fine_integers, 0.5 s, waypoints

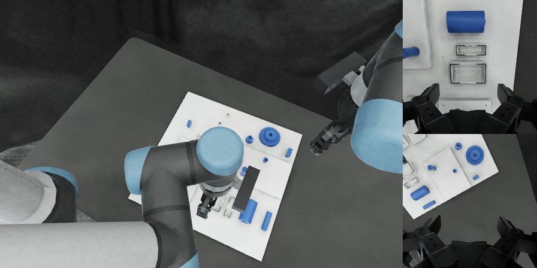R 486 -146 250, 0 -1 -100, 88 -48 0, 85. L 319 37 71, 0 0 -100, -100 -3 0, 85. Camera 154 -10 766, 39 19 -90, 44 -90 0
48565,-14576,25045,26985,16013,-111,8495,31921,3713,7110,-22503,21910,70,8499

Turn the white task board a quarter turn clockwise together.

53693,-5401,19128,18578,25278,-95,8495,31921,3714,7110,-22504,21910,64,8500
